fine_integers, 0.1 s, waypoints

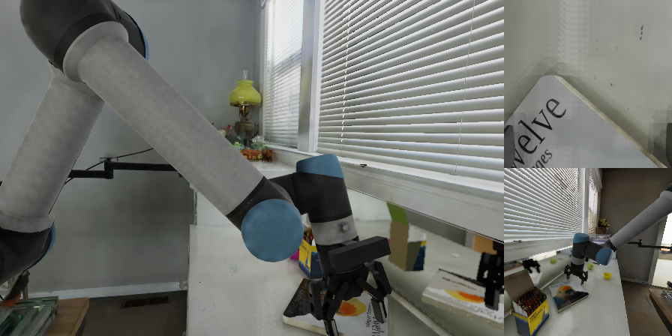R 653 -86 25, 20 -21 -96, -98 -1 -21, 85. Camera 347 -496 354, 26 96 -12, 97 -26 2
65313,-8614,2541,21801,-22094,4640,8492

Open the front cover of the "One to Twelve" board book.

65489,-8123,2136,21773,-22095,4697,8492
